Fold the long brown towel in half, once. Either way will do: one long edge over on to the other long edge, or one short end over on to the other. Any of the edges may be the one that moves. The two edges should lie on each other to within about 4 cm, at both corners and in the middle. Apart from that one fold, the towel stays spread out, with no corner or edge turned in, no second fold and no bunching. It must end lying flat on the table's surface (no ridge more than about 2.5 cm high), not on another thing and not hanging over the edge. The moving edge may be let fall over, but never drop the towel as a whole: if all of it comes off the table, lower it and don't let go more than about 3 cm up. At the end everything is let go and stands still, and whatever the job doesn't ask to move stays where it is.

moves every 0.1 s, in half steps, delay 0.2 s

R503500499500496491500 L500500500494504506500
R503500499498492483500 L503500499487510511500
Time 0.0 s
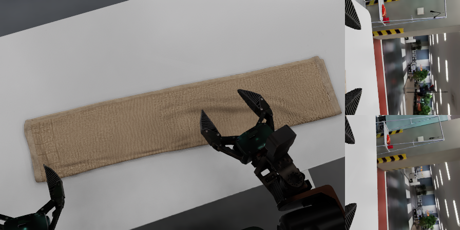C571 R522737350447510584585511552095e581715213 L418731311476504597597505524095e472713172

R514496499498488474491e582492528 L505498498481516519491e419484465
R524496497499484468491e606484539 L506498497476518523491e395476459
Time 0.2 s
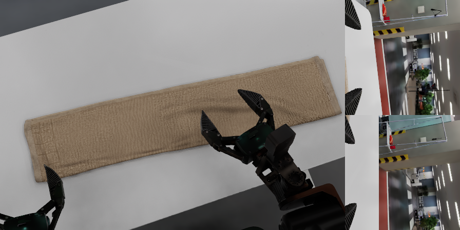C571 R522738349445515582584507554095e585714215 L419732312479508597597510520095e468712170

R533498493499480463487 L517502498474522527487
R541498490498482465491 L522502498475522525491
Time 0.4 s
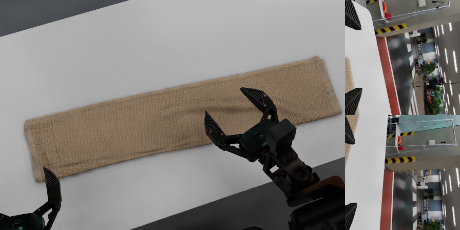C571 R525738349443522579581497559091e594713218 L418732311484515597597519513090e460710167

R558500493498484465490 L522504496476520523489
R563502493498484465493e579462526 L522504496476520523493e429476493
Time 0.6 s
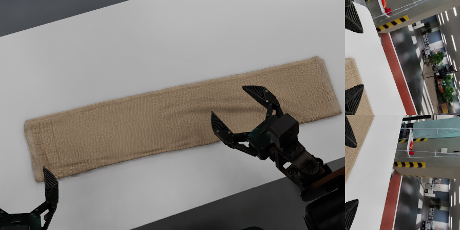C571 R529739348441531575576488564083e603711221 L420733311490523597596529503083e452708165

R569506494500486466490e578458524 L524510497476520523490e430476499
R571508490499486468492 L527512496478520524493
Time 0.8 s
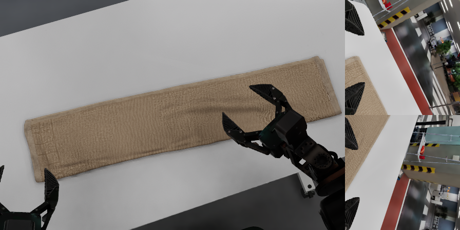C571 R536739347441539571570479569079e610707223 L422734310494531595593537494078e445706165

R548510492498490478495 L521506500486514513495
R546508495497490480493 L518506501486514513492
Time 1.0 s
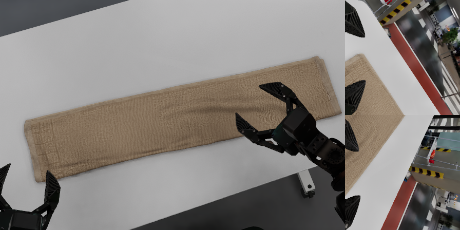C571 R543741346442546568563472573073e617703226 L424736310497539592588544484073e440704165

R559516491498488474494 L520516497481516519494
R554510497501492478495 L520510501487512516495
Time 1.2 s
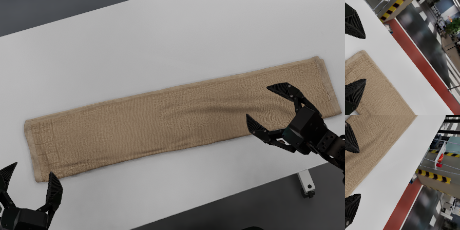C571 R546742345443551565558469575071e622700227 L426737309499544590586547478070e435703166

R552516492498490478492 L522514501485514515493
R562520490496488473494 L522524496481516519494
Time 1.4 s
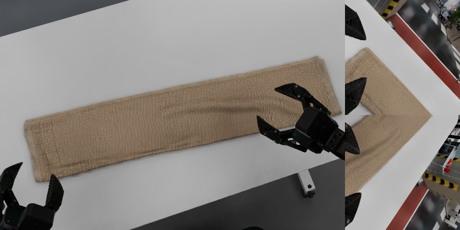C571 R553743345446555563553464577067e626696228 L427739309500549587581551471066e431701167

R555518495499492477495 L518514501487512516495
R553522494499490477492 L521520500485514515492
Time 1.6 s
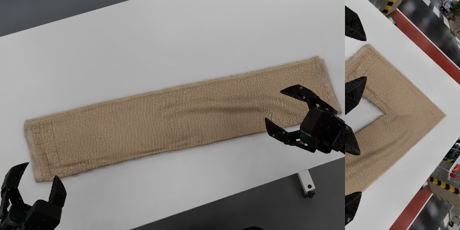C571 R557744344447559561547461579064e628693228 L429741309501554584578553465063e428701169

R562530490496486473494 L522530498479518518494
R551524493498492478495 L518520501486514513495
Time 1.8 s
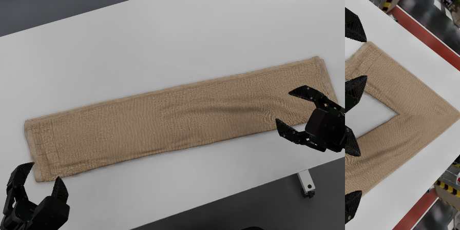C571 R563746343451565558539457581060e632688230 L431744308502560580572555457059e422699173

R549526492497490476493 L518524501485514515493
R555532491495486470494 L518538496478516520494
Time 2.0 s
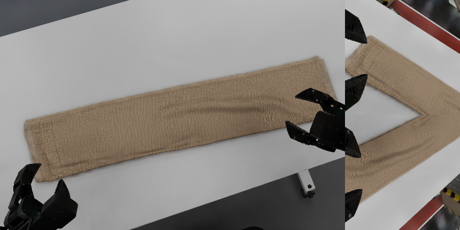C571 R568748343454569556533455583056e634686231 L432746308502564577567556451056e419698176

R540522497498492478495 L513524500485512515495
R532524495497492480492 L513524500488512514492
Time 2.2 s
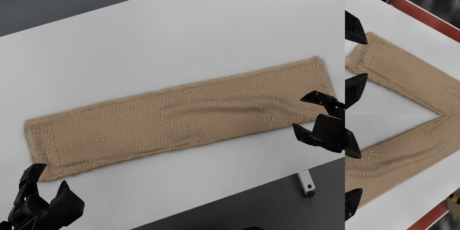C571 R574752342460575552523453585052e637682233 L434750307502571571559556442051e415697181

R533528493497488476494 L508532498483514518494
R531526494498490478495 L510528498483514514495
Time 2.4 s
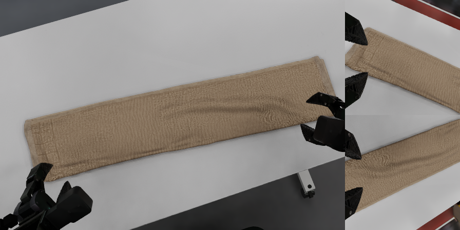C571 R577754342463578551518452586049e639679235 L435752307501574568554556438048e413696185

R522526493497490480500 L506524501485512515500
R519524494498490478500 L502524501484512517500
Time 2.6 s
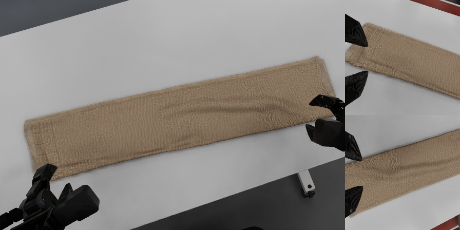C571 R580756341468581549510451587045e640676238 L436756307501578563548555431044e411695189

R515520497497492480500 L506524501486512513500
R506514497498494487500 L502516501491508509500
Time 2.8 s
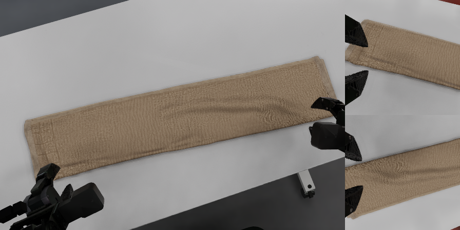C571 R582758341471583548505451587045e641675240 L436757307499580559543554428044e410695193

R501510498499492486500 L498514499490508510500
R501512498499492481500 L496514500488510514500
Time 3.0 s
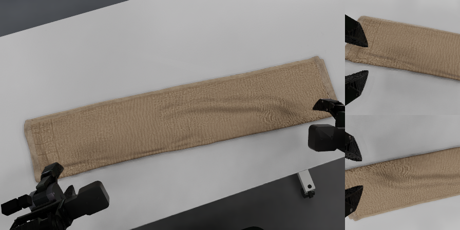C571 R584760341476585546499452588045e641673244 L437760307498583555537552423044e409695197

R496512498499490481500 L497516501485510515500
R496510498499490486500 L499512502489508512500
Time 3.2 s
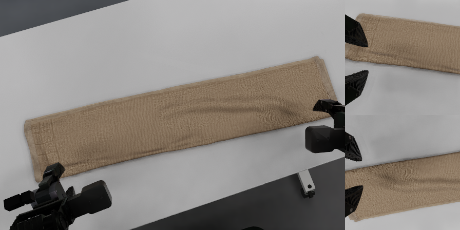C571 R585761341481587545493453588045e642672247 L437761306496586552532550420044e409695200

R496506498497490485500 L503506504489510512500
R498504499497490480500 L500506500486512513500
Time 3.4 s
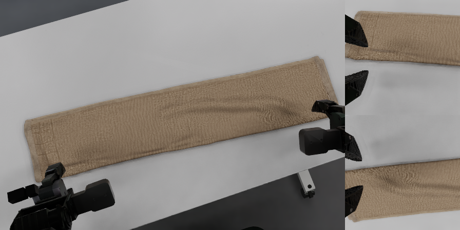C571 R584763340484588544487454588045e641670251 L437763306493588548527548416044e408695203

R495500502499494488500 L501502503494508508500
R493500501
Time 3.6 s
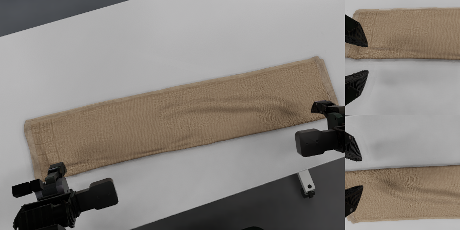C571 R585763340490590543481456588045e641670254 L437763306491590543522544413044e408694206

hold
hold
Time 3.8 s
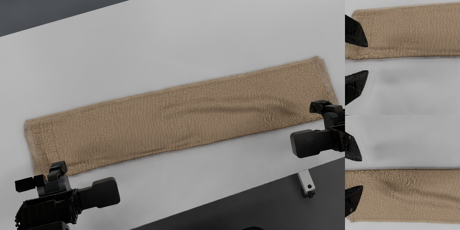C571 R584763340490590543480456588045e641670255 L437763306490590543520544413044e408694207

hold
hold
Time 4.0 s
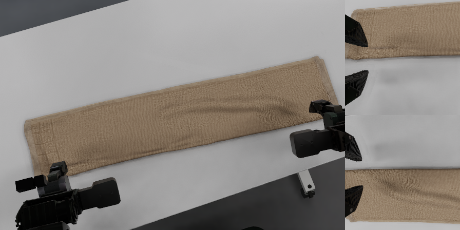C571 R584763340490590543480456588045e641670255 L437763306490590543520544413044e408694207

R500504500 L499504506
R499508502 L499508511
R499512502500502500500 L499510511
R500508500 L499508506
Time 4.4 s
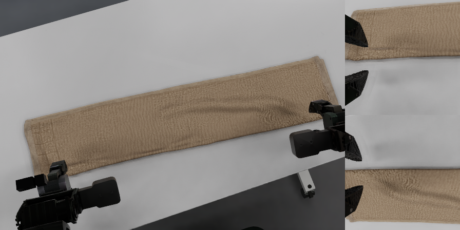C571 R584763340490590543480456588045e640670255 L436764307490590543520544413044e408694208

R502508501 L499508506498502499500
R503508504 L500508509
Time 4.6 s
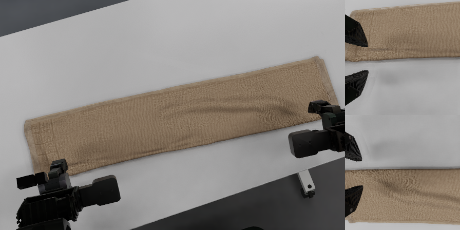C571 R584765340490590543480456588045e640671255 L436765308490590543520544413044e408695208

R501510503500502500500 L496506512
R500508500 L498504508
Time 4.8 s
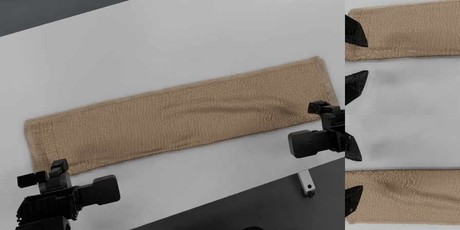C571 R584765341490590543480456588045e640672255 L436766308491590543519544412044e409695209

R501510503 L499506506
R502512505 L499510506
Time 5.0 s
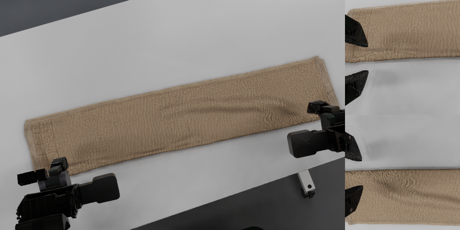C571 R584766341491590543481456588045e639673255 L436767309491590542519543412044e409695209

R500510504 L499510506
R500510504 L499510506
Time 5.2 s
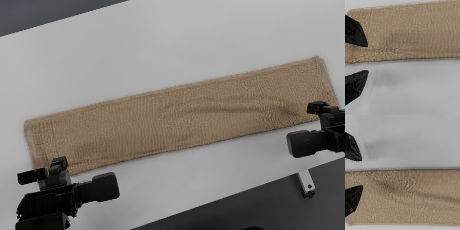C571 R584767341491590543481456588045e639674255 L436767310491590543519544412044e409695209

R501512507 L499510506
R500512504 L500508504
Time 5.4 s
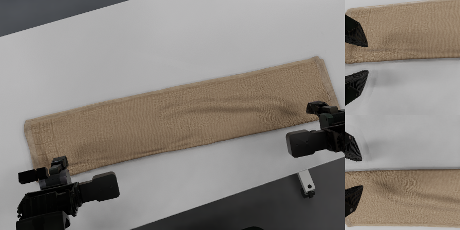C571 R584768342491590543481456588045e639675255 L436768310491590543519544412044e410696210

R500512504 L500510504
R499512506 L499512506
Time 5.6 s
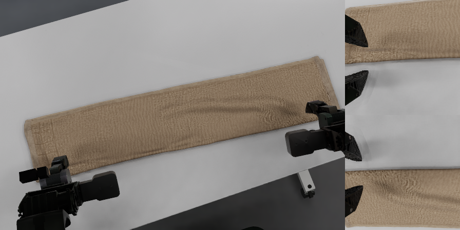C571 R584769342491590543481456588045e638676255 L436770311491590543519544412044e410696210

R502510505 L498510504
R501514503 L500516500
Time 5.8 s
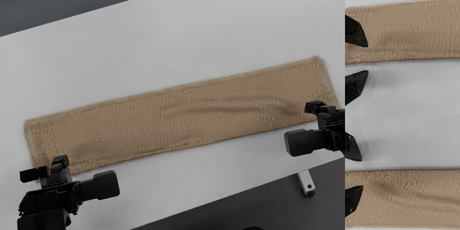C571 R583770343491590543481456588045e637677255 L436770312491590544519545412044e410697210

R500500500 L500500500500500500500
R500500500500500500500 L500500500
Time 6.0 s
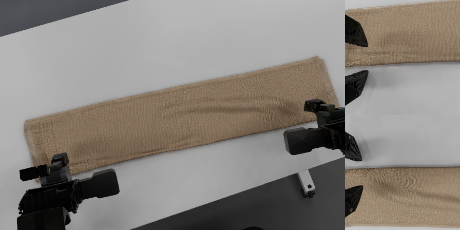C571 R583770344491589544481455587045e637677255 L435770314491589544519545413044e411697211

hold
hold
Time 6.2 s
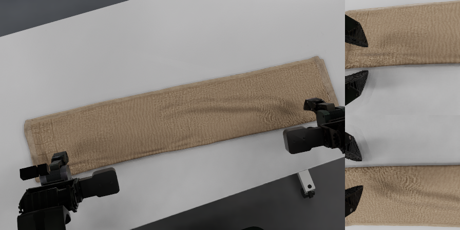C571 R583770344491589544481455587045e637678256 L435770313491589544519545413044e411697211

R501506498500500500475 L503504499500500500475
R501510498500500500475 L503508499500500500475
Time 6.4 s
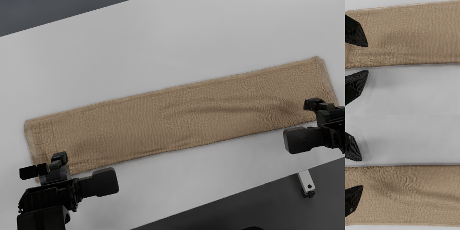C571 R583770344491589544481455587045e637678256 L435770314490589544519545413044e411697211

R501510498500500500462 L501510498500500500462
R502510496498500499474 L502508496500500500474
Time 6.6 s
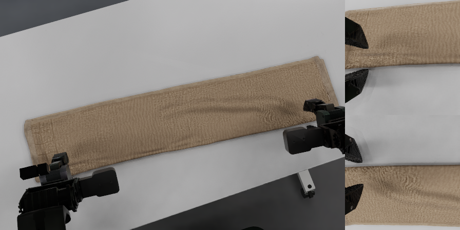C571 R583770345490589545481454587027e637678255 L435770314490589544519545413026e411697211

R502506496498500499486 L502506496498500499486
R501504498500500500492 L502504496498500499491
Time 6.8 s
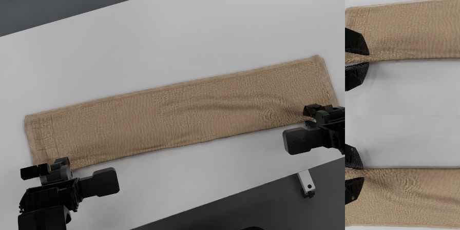C571 R583771345491589545481455587009e637678255 L435771314490589545519546413009e411697211

R501504498500500500492 L502504496498500499491
R502504496497500501492 L502504496500500500491
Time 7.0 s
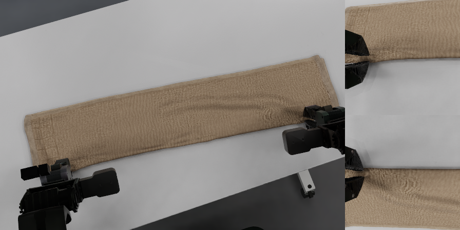C571 R583771345491589545481454587009e637678256 L435771314490589545519546413009e411697211

R502504496 L502504496
R502504496 L502504496
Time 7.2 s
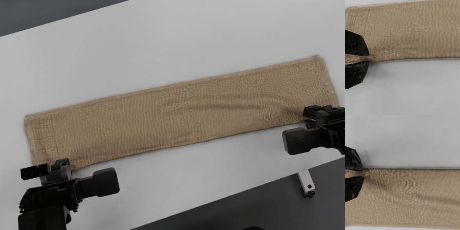C571 R583771345490589545481454587009e637678255 L435771314490589545519546413009e411697211

R502504496 L502504496
R502504496 L502504496
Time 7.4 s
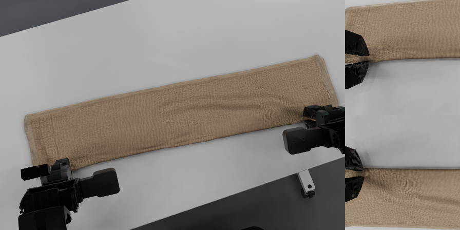C571 R583771345490589544481455587009e637678256 L435771314490589545518546413009e411697211

R505472491484502496492 L502472488482500495491
R507442483470504493492 L503440481468500492491
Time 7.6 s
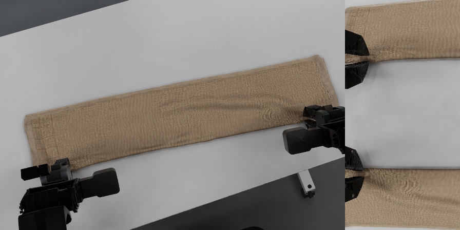C571 R583771345490589544481455587009e637678256 L435771314490589545518546413009e411697211

R501410503472502494492 L494408503473500495491
R501400512473500495492 L491402509476500494491
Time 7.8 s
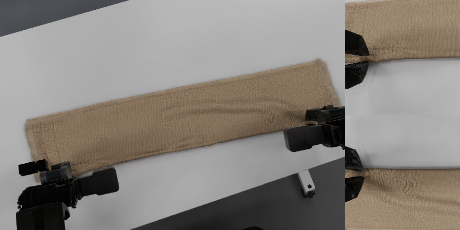C571 R584769341493594535481465592009e637676258 L436769310493594535520535409009e410696213

R496410532476500494492 L489412524476498494491
R494424545474500493492 L486422543475498496491
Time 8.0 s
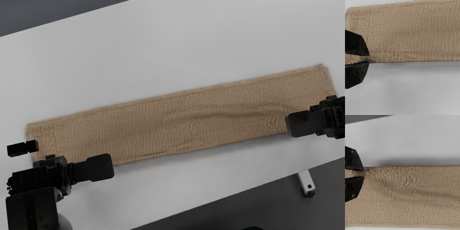C571 R584760340495597522480477595009e637673263 L436760309496597524520524405009e408692219

R490446565474500493492 L482442563477500497491
R486460581476500494492 L478458575477500497491
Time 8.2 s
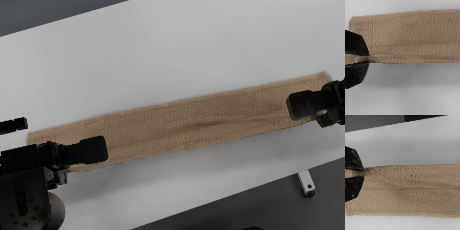C571 R584751342499600508479492597009e633674270 L436751312499599510521510403009e408688229

R490478556486502497492 L482476550485498499491e507452567
R491490559492504498492 L482488554491498500491e509452559
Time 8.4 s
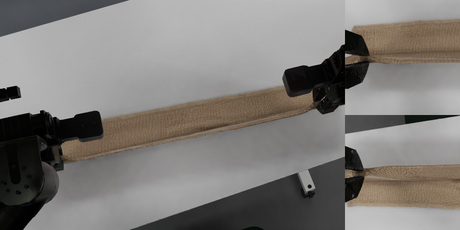C571 R582747349501600498478503598009e627676277 L434747318501600500520500402009e410685237

R487504563488500498492e441494564 L478500563488500501491
R492502548494502499492e463482548 L481498549
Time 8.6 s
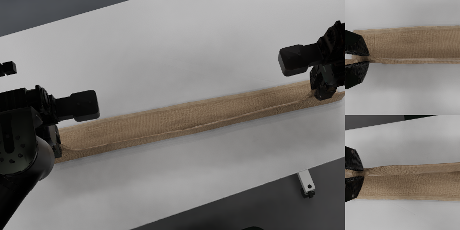C571 R581746354502600494479506598009e621678284 L434747322502600497520496402009e413681245

R496508550 L484508546
R492524557 L483524557e530478546
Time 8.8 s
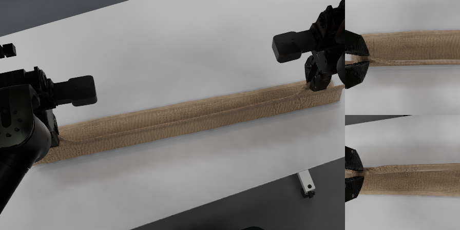C571 R580747359502600491479509597009e616677288 L432747328502600494520493402009e415679250

R497518539 L486516538e517476532
R494522536 L483518536
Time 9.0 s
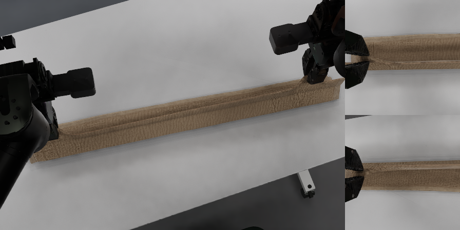C571 R579750365502600491479509597009e612677291 L432750333503600494520493402009e418677253

R495534543e456492531 L485530544504498502491
R497526530e468488526 L487524529
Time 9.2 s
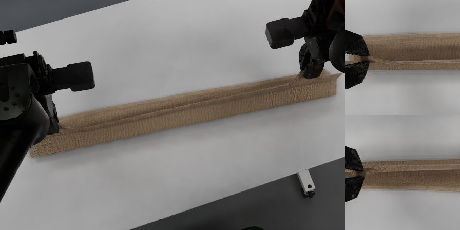C571 R578752368502600492479509597009e608677294 L431752337502600494520494402009e421676257

R501522523 L491522520
R498526524 L489524524504500502491
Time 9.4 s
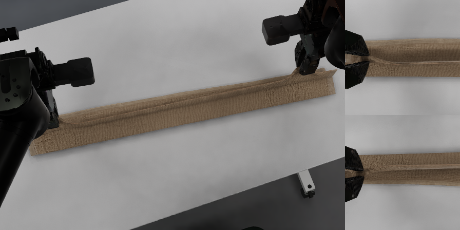C571 R577755371502600491480509598009e604677297 L430755340502600495521494402009e424676259

R501528519 L491524520
R501516514 L492514514
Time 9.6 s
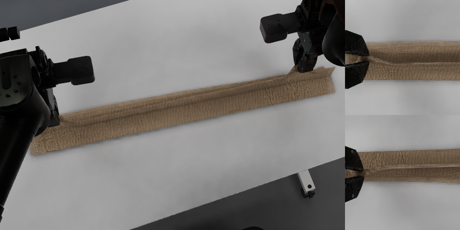C571 R577758373502600491479509597009e601677298 L429758342502600496521495402009e427676261

R502514513 L494512511
R502516510 L494512511
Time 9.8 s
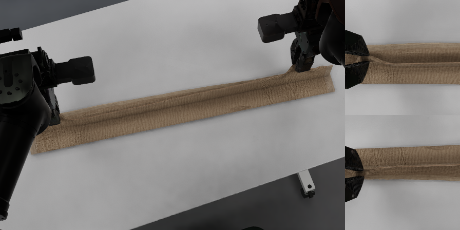C571 R577760375502600491480509598009e599677299 L429760343502600496521495402009e429676262

R502518505 L495512509502498501491
R504518502 L495510509
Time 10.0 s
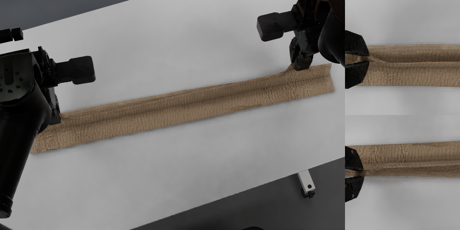C571 R576761376502600492480508598009e597677300 L429762344502600496521496402009e430676263

R504516502 L495510509
R502512505 L495510509502500501491
